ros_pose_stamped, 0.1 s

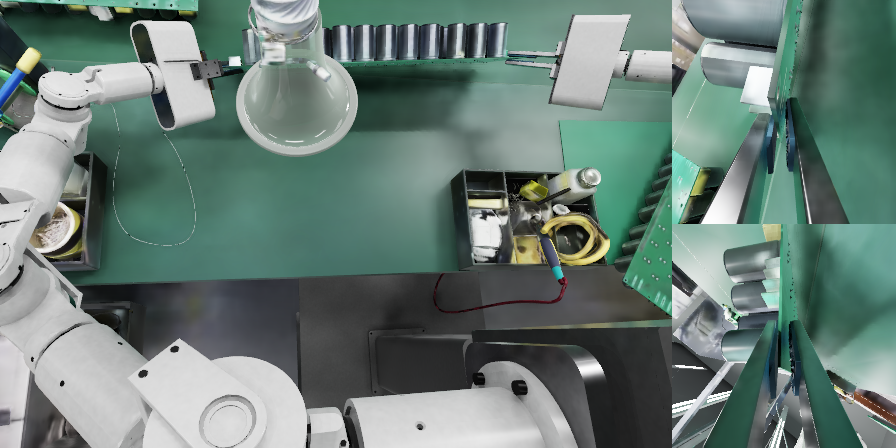R 614 -129 140, 43 73 -53, -84 9 -54, 7. L 589 431 101, 53 -64 -55, -82 -22 -53, 6. Camera 94 369 809, 25 -16 -96, -5 -99 15
right_pose: {position: {x: 0.6139, y: -0.1287, z: 0.1402}, orientation: {x: -0.669, y: 0.566, z: 0.084, w: 0.475}}
right_gripper: {position: 0.0068}
left_pose: {position: {x: 0.5893, y: 0.4312, z: 0.1008}, orientation: {x: 0.622, y: -0.624, z: 0.471, w: 0.043}}
left_gripper: {position: 0.0057}

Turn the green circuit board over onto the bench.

right_pose: {position: {x: 0.6113, y: -0.1298, z: 0.1446}, orientation: {x: -0.663, y: 0.576, z: 0.095, w: 0.470}}
right_gripper: {position: 0.0000}
left_pose: {position: {x: 0.5880, y: 0.4305, z: 0.1104}, orientation: {x: 0.631, y: -0.614, z: 0.471, w: 0.057}}
left_gripper: {position: 0.0000}
